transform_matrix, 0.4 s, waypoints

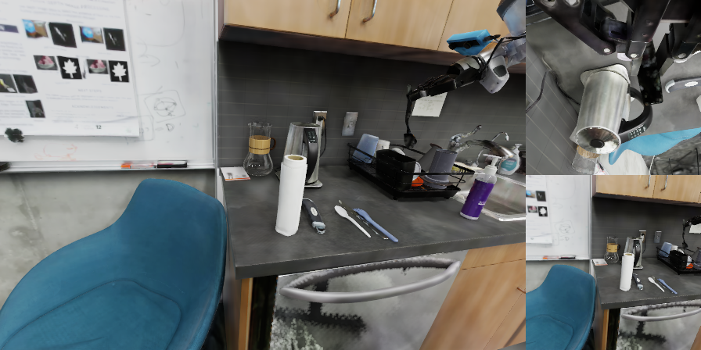R 550 -291 363, 59 61 -54, -75 66 -8, 20. Camera 185 511 370, 76 -53 -38, -55 -83 7
matrix: -0.307 -0.749 0.587 0.550 -0.447 0.658 0.606 -0.291 -0.840 -0.077 -0.537 0.363; gripper: 0.020

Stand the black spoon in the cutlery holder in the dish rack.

matrix: -0.319 -0.678 0.662 0.553 -0.302 0.735 0.607 -0.312 -0.898 -0.006 -0.439 0.288; gripper: 0.000
